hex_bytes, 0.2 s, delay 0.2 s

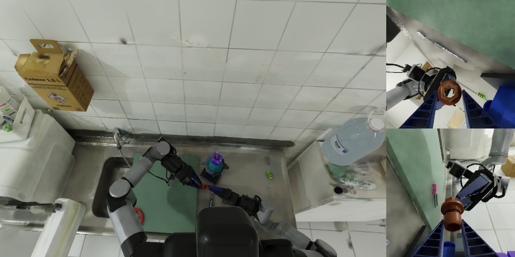R 67 1087 251, -92 6 38, -3 -100 8, 26. L 17 1084 264, 68 56 -48, 13 56 82, 38. Camera 1170, -1 88 48, 100 1 0

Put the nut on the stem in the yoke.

800800800800800800FFF812802819800800800FFF
